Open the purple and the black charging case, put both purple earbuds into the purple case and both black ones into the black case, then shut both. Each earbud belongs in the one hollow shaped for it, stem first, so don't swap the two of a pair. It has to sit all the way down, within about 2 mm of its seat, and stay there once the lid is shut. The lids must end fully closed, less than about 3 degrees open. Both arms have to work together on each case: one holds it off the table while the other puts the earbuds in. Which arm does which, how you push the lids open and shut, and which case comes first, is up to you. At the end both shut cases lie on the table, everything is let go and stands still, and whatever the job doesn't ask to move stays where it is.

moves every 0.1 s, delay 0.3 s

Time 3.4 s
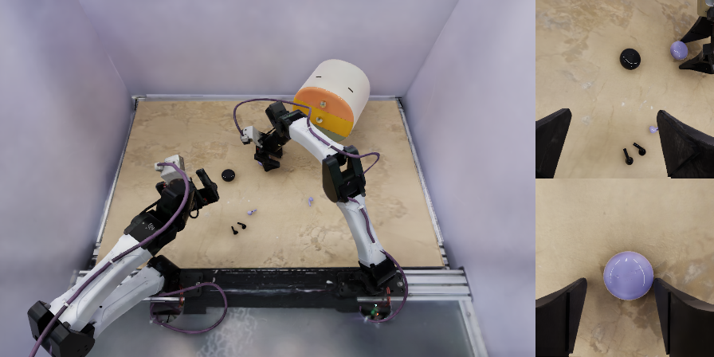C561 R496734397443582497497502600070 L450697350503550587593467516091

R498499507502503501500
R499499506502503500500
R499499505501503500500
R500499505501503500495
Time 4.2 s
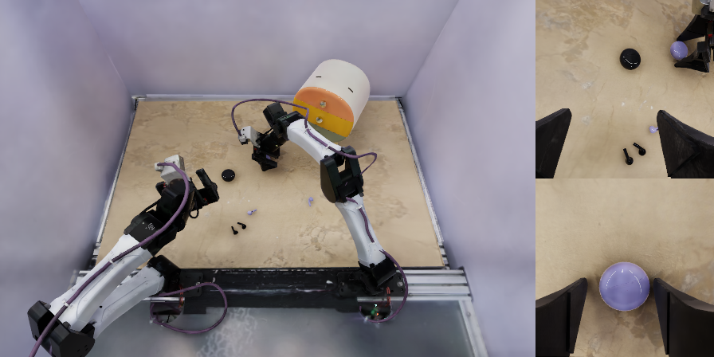C561 R494735398442582498498501600068 L450697350503550587593467516091

R502501502
R502501501
R502501501
hold
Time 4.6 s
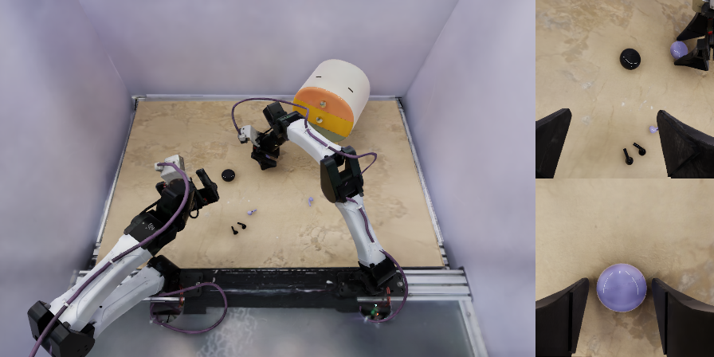C561 R494735399442581499499500600066 L450697350503550587593467516091

hold
hold
R501500500500499500460
R501500500500499500460
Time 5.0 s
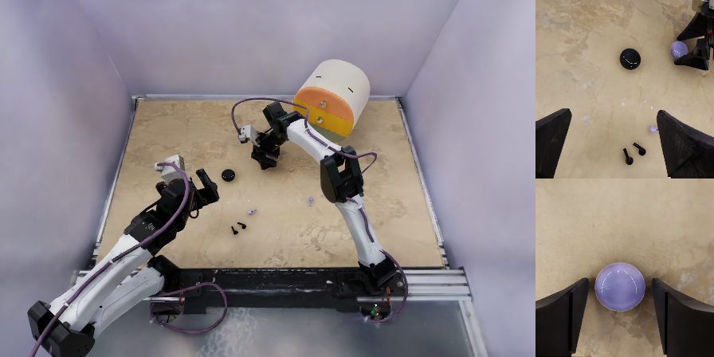C561 R494735399442582500500500600066 L450697350503550587593467516091

R500500500500499500460
R500500499500499500460
R500500499500499500460
R500500499500499500460
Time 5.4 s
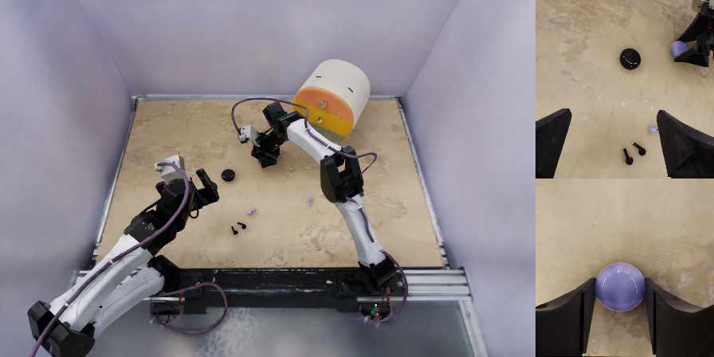C561 R494735399442582500500500600049 L450697350503550587593467516091

hold
hold
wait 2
R500493499
R500487499
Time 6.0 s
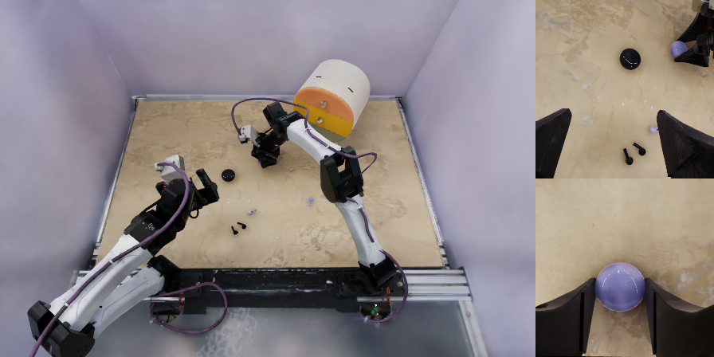C561 R494735399442582500499500600049 L450697350503550587593467516091

R500476500500509500490
R500468501499517500490
R501481501499523500490
R500489501501526501490
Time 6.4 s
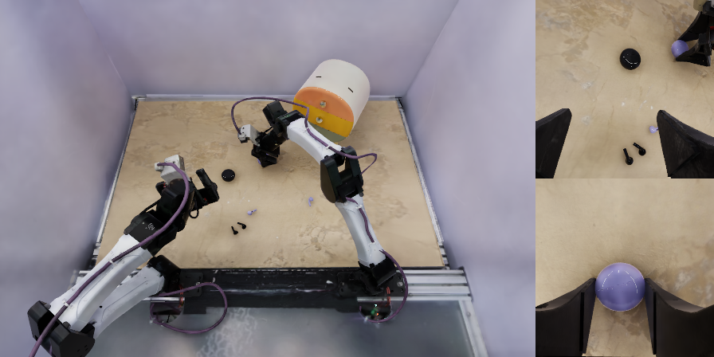C561 R494733399442582500499499600049 L450697350503550587593467516091

R497493502503520502490
R494494506505514503490
R493496508505509503490
R496500505504506503490
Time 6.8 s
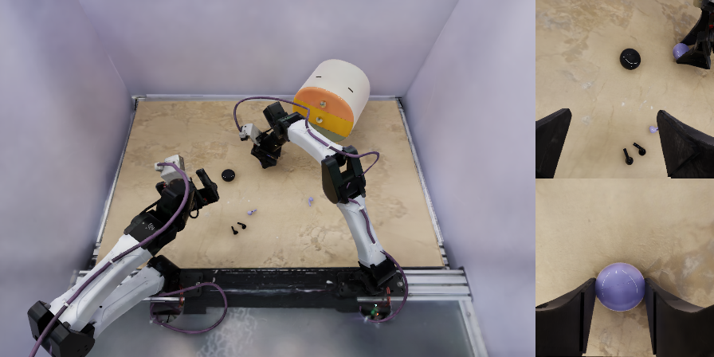C561 R496735398446584506515503599049 L450697350503550587593467516091

R497499502503504502490
R499499500502503501490
R499499500501503500490
R500499499501503500490
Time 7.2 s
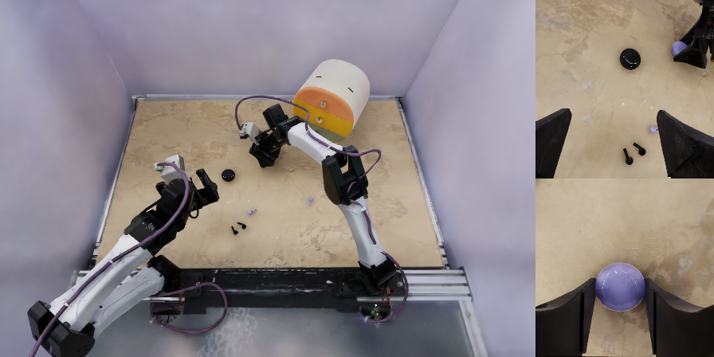C561 R494735400444582512523501597049 L450697350503550587593467516091

R500499499501503500490
R500499499501503500490
hold
hold
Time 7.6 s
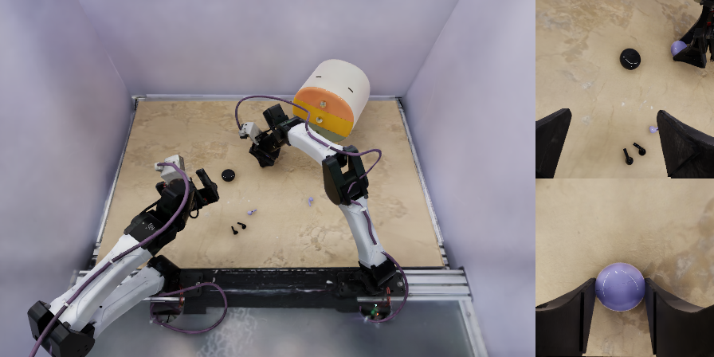C561 R494735400444582513523500597049 L450697350503550587593467516091

hold
hold
hold
hold
